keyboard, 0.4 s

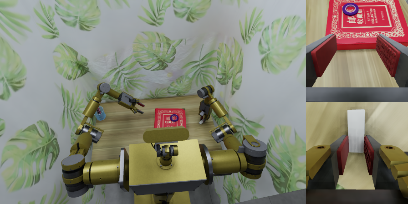R 394 1281 700, 4 98 -17, -66 15 73, 21. L -111 1097 700, 74 67 -7, -10 0 -99, 54. Camera 1306, -2 82 57, 100 3 0

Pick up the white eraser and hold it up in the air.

R> a7 r21 s1 e2 j1 x6 L> d1 f1 w1 z2
